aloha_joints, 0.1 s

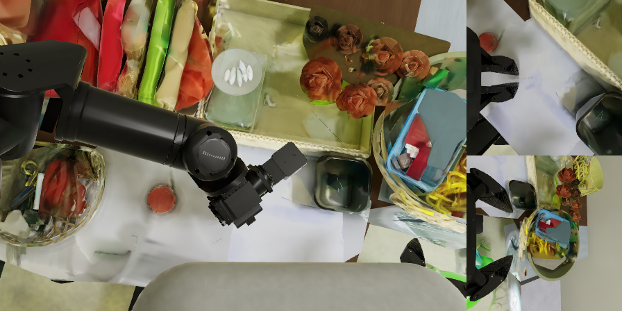R joints 50 0 -19 -160 -8 63 12, 251 -301 197, 66 -1 -75, -2 -100 -1, 92. L joints -63 31 -107 -104 125 37 63, 232 56 56, 1 0 -100, -62 -79 0, 15. Camera 161 43 955, 19 5 -98, 27 -96 0
[-1.102, 0.533, -1.870, -1.822, 2.189, 0.647, 1.095, 0.17, 0.879, -0.002, -0.325, -2.790, -0.140, 1.101, 0.217, 1.00]

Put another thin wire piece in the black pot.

[-1.090, 0.526, -1.873, -1.801, 2.170, 0.647, 1.080, 0.17, 0.879, -0.002, -0.325, -2.790, -0.140, 1.101, 0.217, 1.00]
